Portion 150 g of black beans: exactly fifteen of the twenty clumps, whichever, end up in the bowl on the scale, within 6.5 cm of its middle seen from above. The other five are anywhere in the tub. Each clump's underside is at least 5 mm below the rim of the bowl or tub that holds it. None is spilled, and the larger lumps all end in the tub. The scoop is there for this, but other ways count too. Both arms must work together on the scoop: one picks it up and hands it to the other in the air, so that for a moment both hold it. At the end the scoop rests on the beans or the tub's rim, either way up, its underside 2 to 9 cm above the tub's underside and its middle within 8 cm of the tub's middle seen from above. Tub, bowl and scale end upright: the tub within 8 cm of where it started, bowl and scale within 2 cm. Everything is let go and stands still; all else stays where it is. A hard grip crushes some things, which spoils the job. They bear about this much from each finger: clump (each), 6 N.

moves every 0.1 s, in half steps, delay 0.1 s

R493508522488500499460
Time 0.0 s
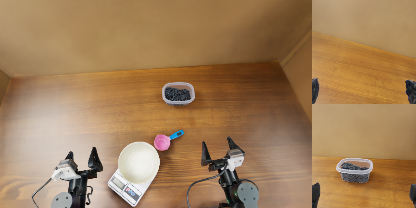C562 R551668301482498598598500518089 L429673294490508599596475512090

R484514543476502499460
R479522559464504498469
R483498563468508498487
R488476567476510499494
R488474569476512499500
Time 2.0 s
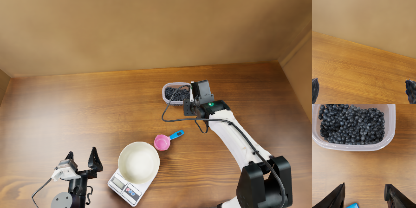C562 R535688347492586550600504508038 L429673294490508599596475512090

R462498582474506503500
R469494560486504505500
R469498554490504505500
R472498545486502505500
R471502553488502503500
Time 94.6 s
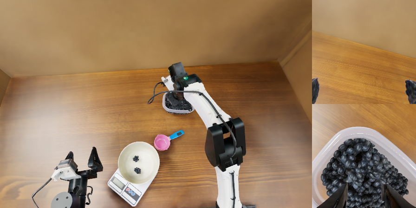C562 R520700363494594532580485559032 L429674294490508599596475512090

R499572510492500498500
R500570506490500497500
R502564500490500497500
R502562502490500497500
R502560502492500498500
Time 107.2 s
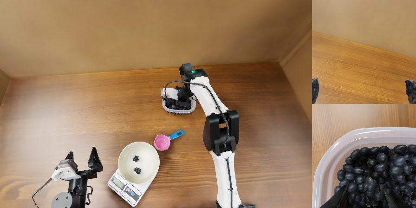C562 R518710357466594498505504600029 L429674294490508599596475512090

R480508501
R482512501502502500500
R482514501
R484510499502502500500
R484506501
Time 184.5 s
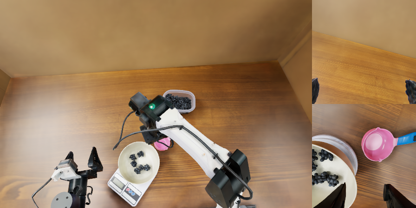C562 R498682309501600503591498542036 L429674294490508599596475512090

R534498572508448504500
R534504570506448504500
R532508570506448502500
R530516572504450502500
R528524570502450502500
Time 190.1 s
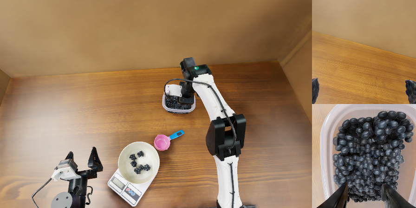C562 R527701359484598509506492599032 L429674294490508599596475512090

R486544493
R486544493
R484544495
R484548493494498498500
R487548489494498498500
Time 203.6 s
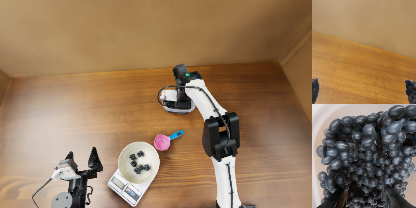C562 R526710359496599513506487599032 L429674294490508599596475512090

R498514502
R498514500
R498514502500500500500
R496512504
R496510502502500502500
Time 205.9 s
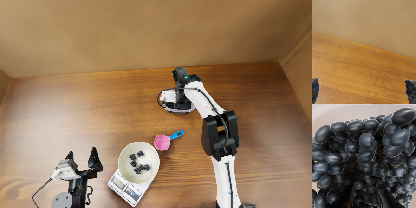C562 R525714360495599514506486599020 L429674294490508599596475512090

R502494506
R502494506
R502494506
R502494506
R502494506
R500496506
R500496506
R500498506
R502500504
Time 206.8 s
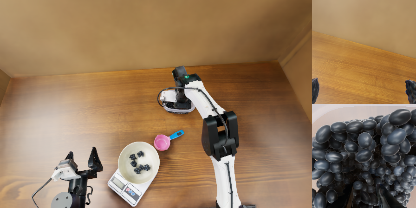C562 R525713360495599515506486599020 L429674294490508599596475512090

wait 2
R500492504502500502500
R498484504504500502500
R496474506506500502500
R496462506508500502500
R495446516514500505500
R493432524520500507500
R491414522520500507500
R489400517518500505500
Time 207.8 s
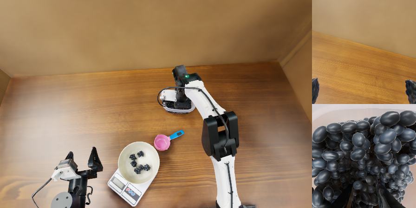C562 R525711362494598517506484598020 L429674294490508599596475512090

R490406505512512507500
R492424494506524508500
R491442489501538510500
R488452493501546512500
R484452497503550514500
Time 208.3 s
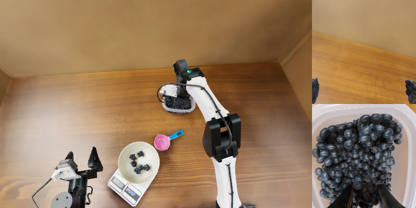C562 R525702362494598518521484596020 L429674294490508599596475512090

R480456495503552514500
R478458493503552514500
R478458493503554514500
R478456493503554514500
R480454495505554514500
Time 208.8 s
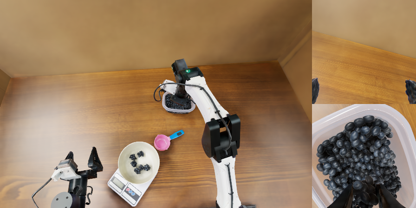C562 R524702361494598517548488587020 L429674294490508599596475512090

R480452497505554514500
R480450495505554514500
R478448495505556514500
R478448495505556514500
R478448497507554516500
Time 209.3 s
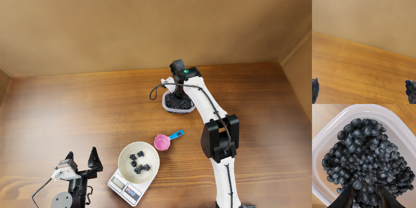C562 R522701359495599516574493567020 L429674294490508599596475512090

R480448497507554516500
R482450493505554514500
R480454491503554514500
R478456491503554514500
R478454493503554514500
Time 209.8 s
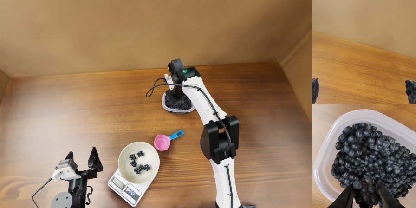C562 R520700359495598517593499537020 L429674294490508599596475512090

R480452493505556514500
R480452495505556514500
R482452493505556514500
R482452491503554514500
R486452493505540512500
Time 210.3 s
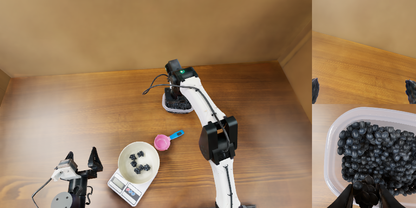C562 R518699357495599516600505505020 L429674294490508599596475512090

R488454497508524508500
R488454497510512507500
R488456497510506505500
R490458495508504504500
R490460495508502502500
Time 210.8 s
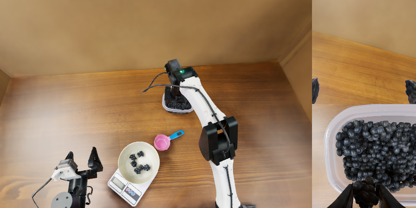C562 R517697357494599516600507494020 L429674294490508599596475512090

R492468496506500502500
R496482498
hold
R502506498
R502506498
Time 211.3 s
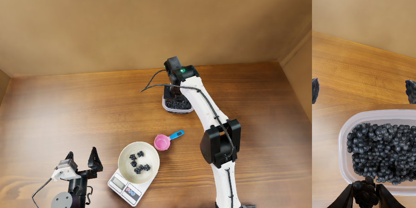C562 R516692357493598520599508494020 L429674294490508599596475512090

R502506498
R502506498
R502506498
R502506500
R502506498
R502506498
R502506498
R502506498
R502506498
R502506498
R502506498
R500504498
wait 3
R489496483
R478492463496500498500
R467484446
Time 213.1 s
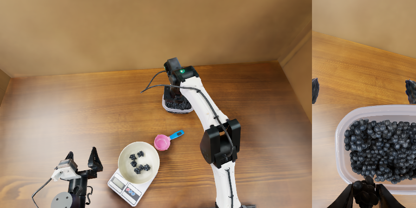C562 R516695354495598517600506495020 L429674294490508599596475512090

R459468446500500500500
R461460444
R465462446500504502500
R467468444
R465474444498504500500
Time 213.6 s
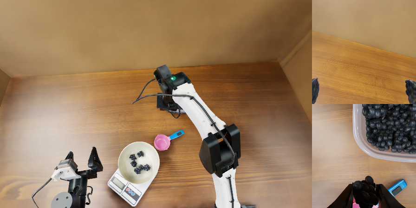C562 R509691344495599514600505497020 L429674294490508599596475512090

R465476440496504500500
R465476440
R465476442498504500500
R467476442498504500500
R467478442498504500500
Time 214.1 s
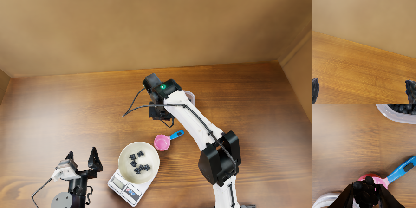C562 R501689331497599510600503498020 L429674294490508599596475512090

R467482440498504500500
R467482438496504500500
R467484438
R467486440496504500500
R467486440496506500500
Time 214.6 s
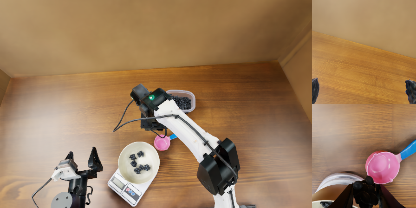C562 R494687319499600506600501499020 L429674294490508599596475512090

R467488440496506500500
R465488438498506502500
R467488436496504502500
R467488434494504502500
R472494432492506500500
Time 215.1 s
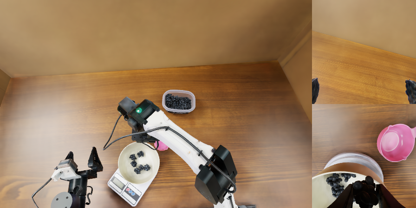C562 R488687306501600503600499500020 L429674294490508599596475512090

R476502431490506497500
R480516433492506498500
R483528439492506498500
R485536451494506500500
R484536467498506504500
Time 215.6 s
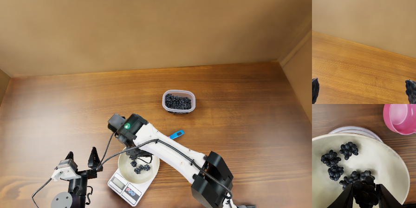C562 R485691294508600498600492501020 L429674294490508599596475512090

R487530477498506506500
R485522483500506508500
R481514489501504510500
R479510489501504510500
R481506489499502510500
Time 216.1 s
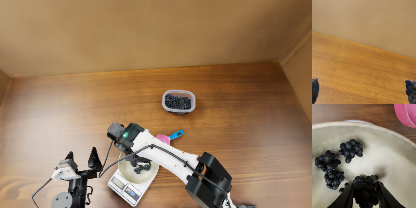C562 R483699291507600498600493499020 L429674294490508599596475512090

R482506491500502508500
R482506491500502508500
R480508491502502508500
R482506491500502508500
R488502491500502506500
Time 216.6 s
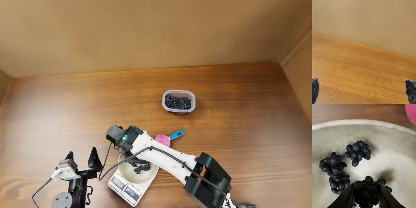C562 R481702290505600500600495499020 L429674294490508599596475512090

R490498493498504506500
R490498493498504506500
R490496493498502506500
R490496493498502506500
R492496494
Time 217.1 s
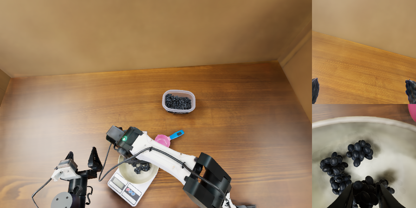C562 R481702290504600499600496499020 L429674294490508599596475512090

R494496496
R496496496
R498496498
hold
hold
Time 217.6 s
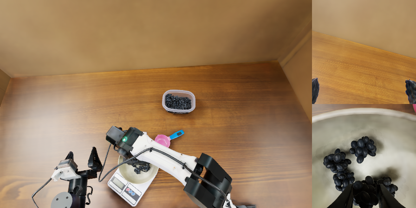C562 R480702289502600499600498498020 L429674294490508599596475512090

hold
hold
R494496506504500502517
R487492509504500504517
R485470513506500506508
R485448517506500508500
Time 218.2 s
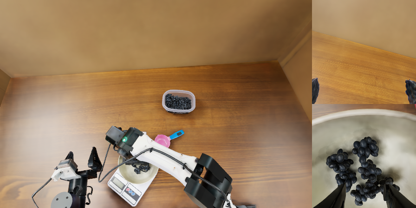C562 R479702290501600499600499498036 L429674294490508599596475512090

R483428521508500508500
R487416521508500508500
R493416522506500506500
R501422524
R514430535504498500500
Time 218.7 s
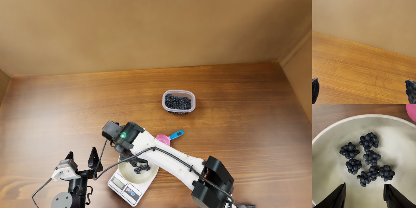C562 R478690290499600500600501498036 L429674294490508599596475512090

R528440544504494498500
R539458560504490494500
R548478569506486492500
R548490575509482490500
R550498577509480488500
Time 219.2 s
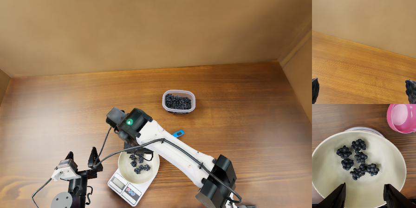C562 R484681297501600500600499500036 L429674294490508599596475512090

R550500579509480488500
R550504581509480486500
R550510579507480484500
R550514579507478484500
R552518579505478484500
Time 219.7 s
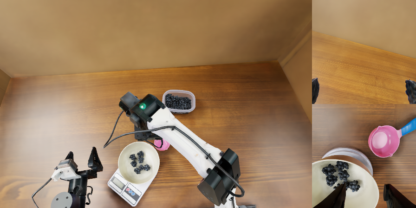C562 R493679309503600505600496508036 L429674294490508599596475512090

R552518579507478484500
R552520579507478484500
R552520579505478484500
R550522581505478486500
R550524581507480486500
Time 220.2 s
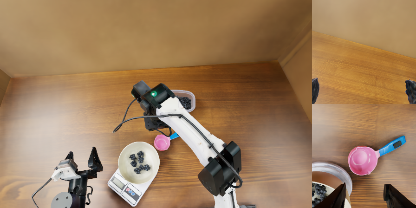C562 R502680320508599508598490518036 L429674294490508599596475512090

R550528581507480486500
R550528579507480486500
R550530581505480486500
R552530579505478484500
R552530581507478486500
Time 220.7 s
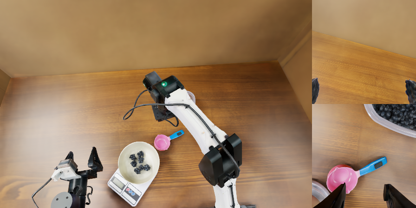C562 R510683332511599513595486526036 L429674294490508599596475512090

R552530579505480486500
R554530579505480486500
R554532579505480486500
R554534575503480484500
R556534573503480484500
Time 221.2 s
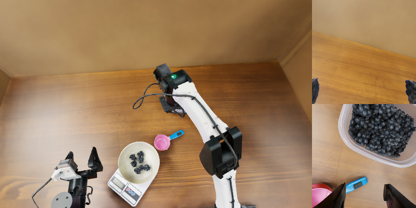C562 R518686345512597519592482535036 L429674294490508599596475512090

R553540567503482486500
R549544559501482486500
R542542546499486486500
R532542540499490488500
R524538539502494492500
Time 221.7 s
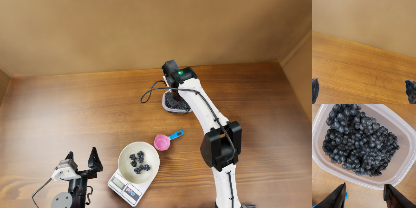C562 R524691354515597522588477543036 L429674294490508599596475512090

R522534537502496494500
R524536529500498494500
R525540525498498492500
R525544523496498492500
R525548519494500492500
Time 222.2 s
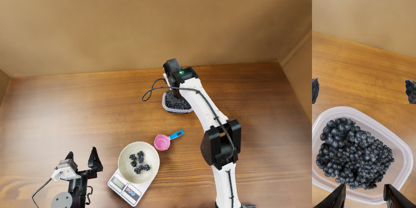C562 R525692359513595527587476543036 L429674294490508599596475512090

R527550519494500492500
R525542515494500492500
R525538511494500492500
R524538509494500492500
R524538507492500492500
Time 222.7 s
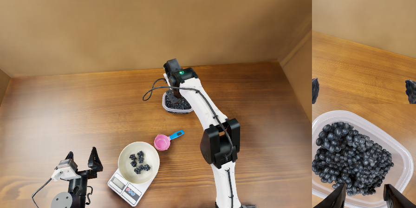C562 R525694361513595528587475543036 L429674294490508599596475512090

R524538505492500492500
R526538505492500492500
R522532503492500492500
R514518503496500494500
R504504502
